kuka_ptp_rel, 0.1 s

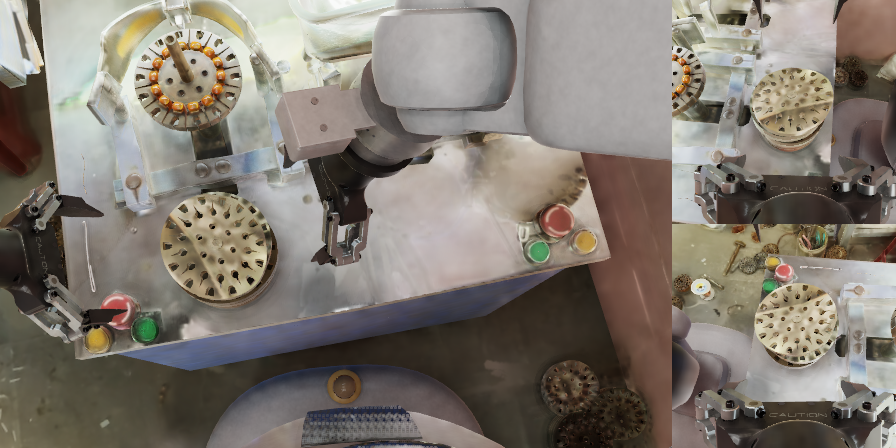R joints -98 -67 75 119 88 -22 -34, 306 39 155, -8 37 -92, 97 23 0, 101. L joints 46 41 -6 -134 -70 13 43, 267 226 153, 12 -43 -90, -97 -24 -1, 101. Camera 126 13 836, 24 -1 -97, -6 -100 0

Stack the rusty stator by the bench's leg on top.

END
